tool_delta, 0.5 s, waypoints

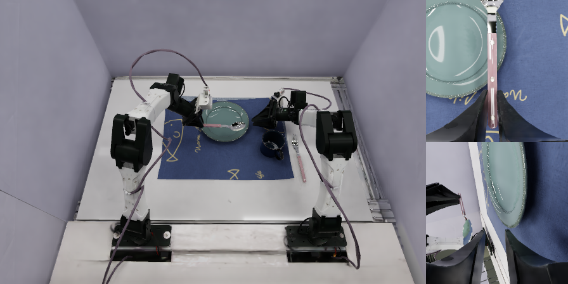R 179 890 638, -91 32 26, 32 95 -5, 27. L -48 843 589, 78 63 -3, -3 -1 -100, 12. Camera 960, 0 86 51, 100 0 0

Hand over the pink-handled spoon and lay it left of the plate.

R495443545493498467499 L505529523486502511488
